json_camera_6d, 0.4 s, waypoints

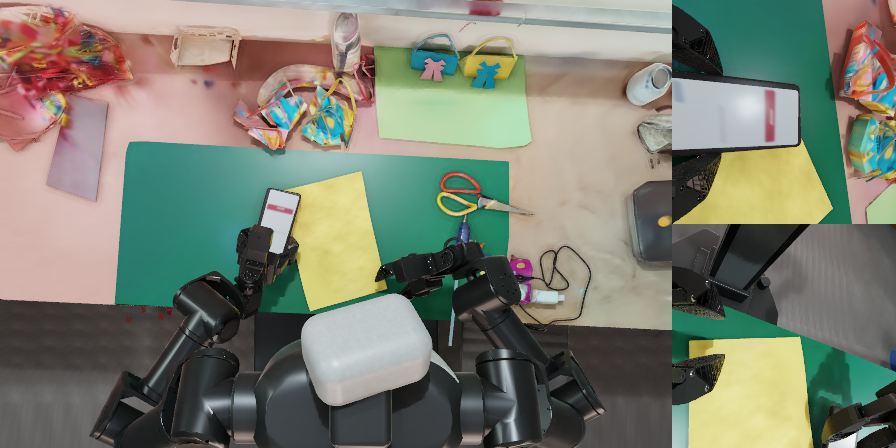R 104 151 1404, -59 33 73, -24 -94 23, 37. L -150 20 1456, 15 -52 84, 97 25 -2, 82. Camera 1486, 0 -6 -100
{"right": {"position": [0.104, 0.151, 1.404], "rotation": [-0.767, 0.039, -0.641, -0.242, -0.942, 0.232], "gripper": 0.037}, "left": {"position": [-0.150, 0.020, 1.456], "rotation": [0.202, -0.820, -0.535, 0.969, 0.248, -0.015], "gripper": 0.082}}

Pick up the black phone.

{"right": {"position": [0.102, 0.152, 1.417], "rotation": [-0.766, 0.041, -0.642, -0.241, -0.943, 0.228], "gripper": 0.036}, "left": {"position": [-0.068, -0.021, 1.460], "rotation": [0.507, -0.665, -0.549, 0.780, 0.625, -0.037], "gripper": 0.041}}
